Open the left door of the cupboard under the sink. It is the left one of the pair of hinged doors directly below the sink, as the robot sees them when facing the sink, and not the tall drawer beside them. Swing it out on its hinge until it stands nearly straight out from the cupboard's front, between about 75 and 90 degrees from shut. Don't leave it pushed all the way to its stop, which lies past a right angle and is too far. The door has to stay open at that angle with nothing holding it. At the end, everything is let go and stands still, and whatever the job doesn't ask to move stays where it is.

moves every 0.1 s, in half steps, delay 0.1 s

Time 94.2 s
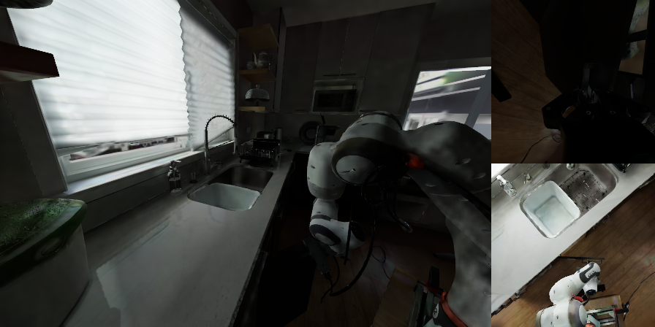C517 R584669405480585549464447577015e568516332

R518498394502542505490e414682137
R511498411502534505490e459656193
R506498408503536506490e504628228
R501498405502538505490
R497498424502532505490
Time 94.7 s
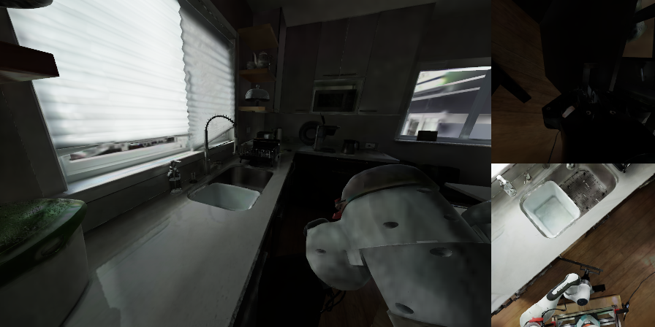C517 R588669389491584553482446582015e553537285

R493498419499536506490e538500411
R490498416498540508490e533472447
R488498424496536507490
R484498424496534507490
R482498427494532506490e514450494
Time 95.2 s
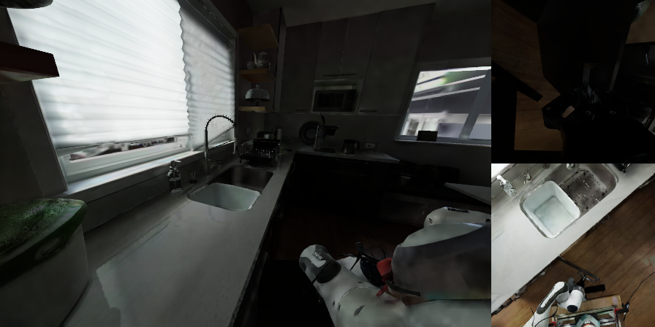C517 R588669376502582557498444582015e560543264

R480498431494530506490e512452499
R480498435494528506490
R481498442493522505490
R482498452494518503490
R481498458492516502490e508468502
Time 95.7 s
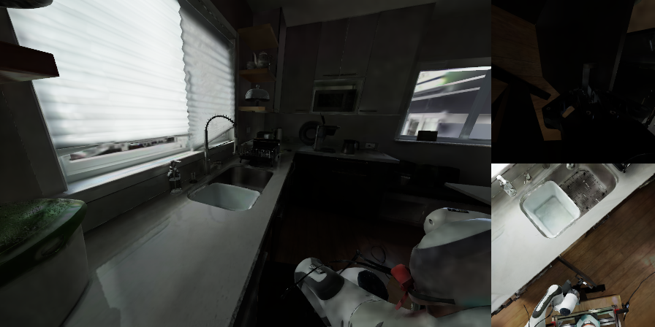C517 R587669367508582557510443581015e562540262

R482498461492514502490e508472502
R483498464494514503490
R481498463494512503490
R482498466494512503490
R484498471494510503490e502472508
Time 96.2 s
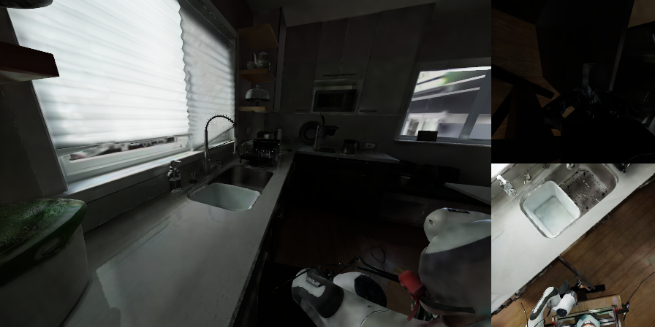C517 R586669363512582556516443580015e563538260

R485498476492508502490e502474508
R487498482492506502490
R488498484494504503490
R488498484494502503490
R488498484494502503490
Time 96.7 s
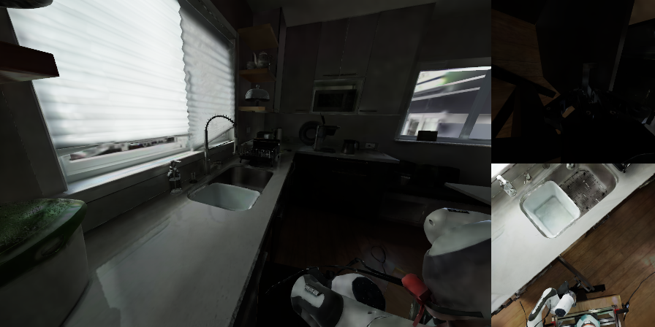C517 R585669361513582555518443580015e564538260

R488498484494502503490
R488498484494502503490
R493498492494502503516
R498498499494502503516
R497494496494502503516
R502490492495502502508
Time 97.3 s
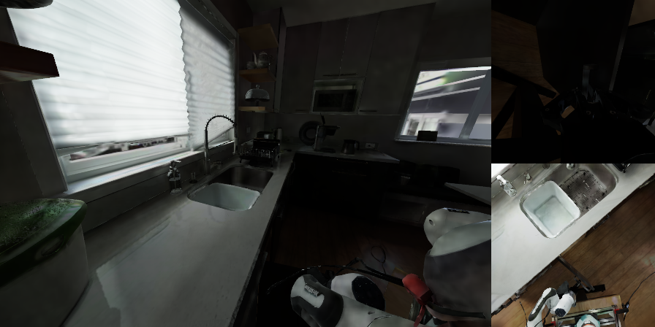C517 R584669362513582555518443580026e564538259

R506474480495504502500e518462491
R505460469493504501500e527440492
R506434451494504499500
R508412438494504499500
R508396434493504501540
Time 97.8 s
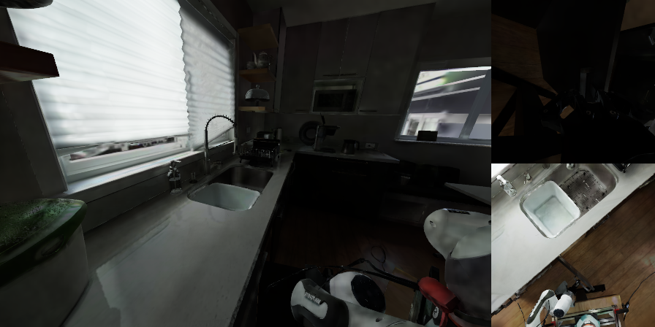C517 R582666361512582556518443580030e566536257

R508388434490506502540
R513402446488506501540
R516420457486506501540
R520446470487504500534
R522466480489502499525
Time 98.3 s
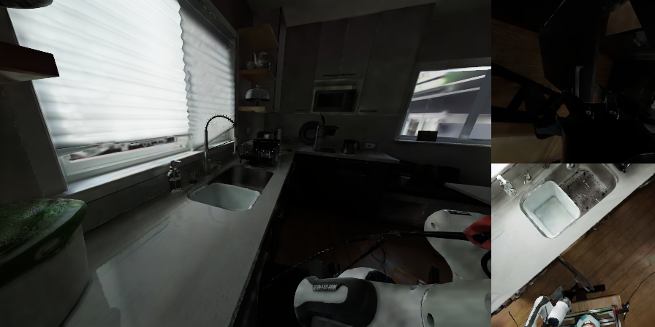C517 R580650353512582557519442579063e574516260

R523480487490500497516
R522486493493500496507
R519488494496500495500
R518488496495500497500
R514490494495500497500
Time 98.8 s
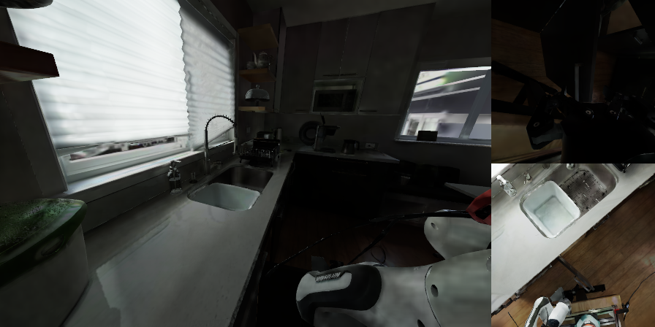C517 R581648351512583555520444580084e576511263

R510492494
R506496494
hold
hold
hold
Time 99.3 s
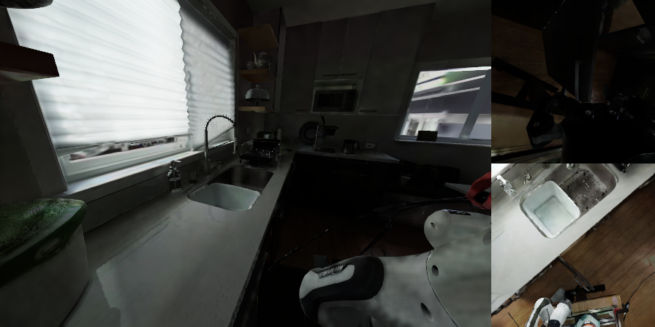C517 R583646350513584553519446582084e578507265

R499502502
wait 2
R497504501
R497504501
R498502504
R498502504
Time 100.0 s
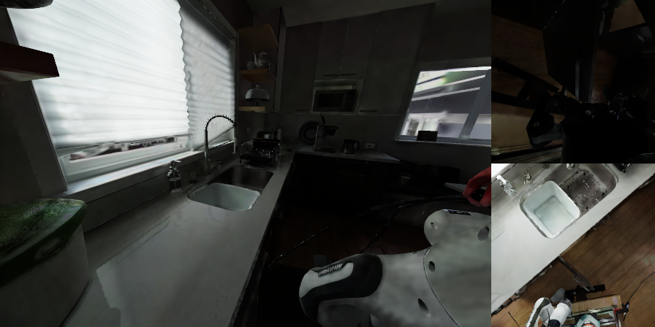C517 R583646350513584552519446582084e578507266

R497502505
R497502505
R498502504
R500502504
R500502504
hold
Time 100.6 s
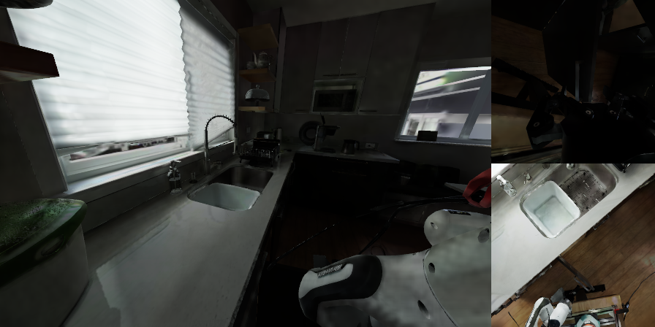C517 R582646350513584553520446582084e577507266

hold
hold
hold
hold
hold
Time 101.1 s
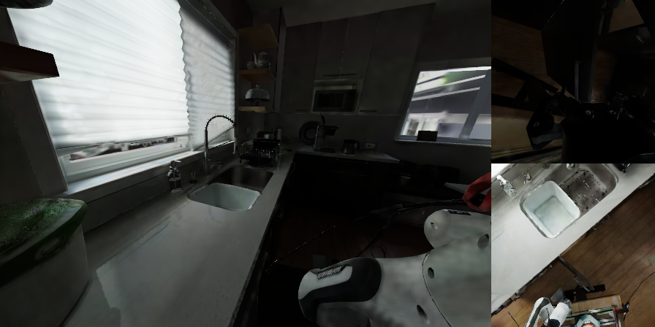C517 R582646351513584553519445581084e577508265

done
